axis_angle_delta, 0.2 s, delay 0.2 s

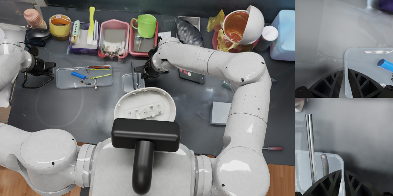R 390 41 38, -6 39 -92, 17 -90 -39, 4. L 378 447 49, 15 -21 -97, 18 -95 24, 17. Camera -2 -8 1165, 26 2 -96, 9 -100 0

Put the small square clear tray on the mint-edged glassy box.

right position: 0.4 -0.1 0.9; rotation: 0.10 -0.60 -0.79 0.1; gripper: 0.0
left position: 0.0 0.0 0.0; rotation: -0.97 -0.23 0.01 0.1; gripper: 1.8
